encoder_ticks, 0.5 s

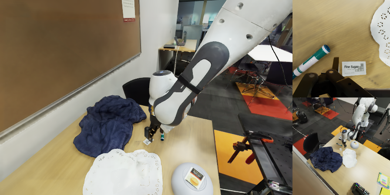R joints 7 47 -10 -110 22 157 9, 599 -40 96, 1 2 -100, 48 87 3, 77. Camera 513 365 604, 27 -79 -55, -95 -32 -1
2128,2588,1938,793,2295,3834,2145,77

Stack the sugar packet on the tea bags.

2100,2762,1924,1021,2275,3769,2152,77
